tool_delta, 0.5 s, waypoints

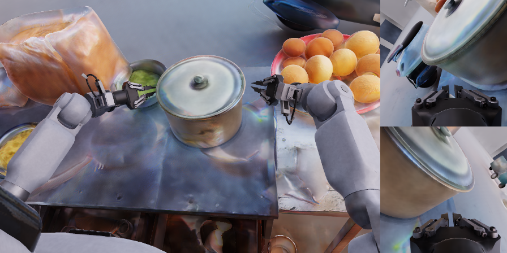R 96 725 708, -52 45 73, 28 -72 64, 10. L -231 732 744, 68 44 58, 13 72 -69, 11. Camera 856, -12 78 61, 99 15 0

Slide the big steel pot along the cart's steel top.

R494503520503500494499 L495492519497500506499
